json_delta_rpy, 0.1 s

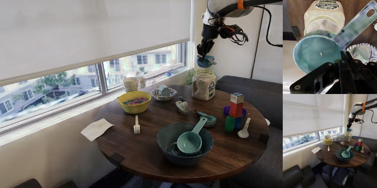R 719 -196 225, 29 -5 -96, -1 100 -5, 5. Camera 292 604 423, 69 -61 -39, -69 -72 -9

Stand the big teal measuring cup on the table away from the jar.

{"arm": {"position": {"x": 0.5, "y": 7.0, "z": 0.5}, "grip": 0.00}}
